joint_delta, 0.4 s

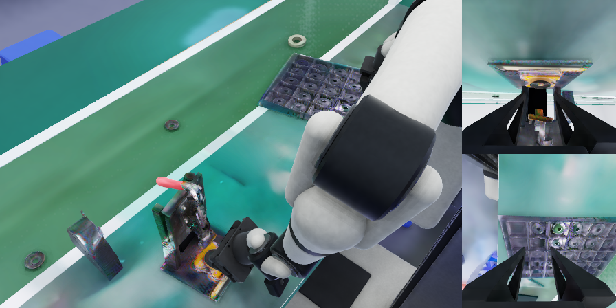R joints -75 80 -110 -140 -14 36 -44, 204 -196 115, 0 1 -100, 96 27 1, 44. L joints -58 88 -119 -110 -97 27 -20, 234 363 49, 62 10 -78, -16 99 0, 49. Camera -41 650 762, 44 -52 -73, -76 -65 0

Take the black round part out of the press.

R500500500500500500500499 L506496500501501510499501
